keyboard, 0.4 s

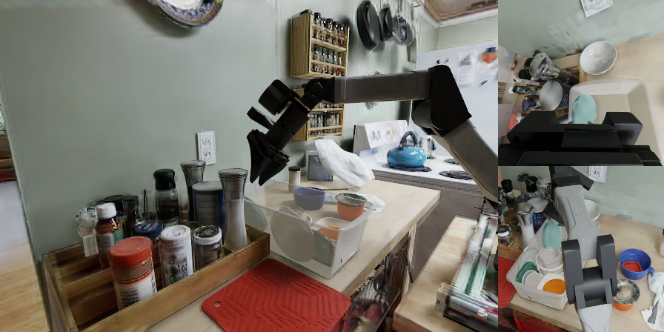R 19 159 583, -64 75 17, 66 41 63, 30. Camera 312, 0 21 98, 100 2 0

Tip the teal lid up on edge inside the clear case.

> x1
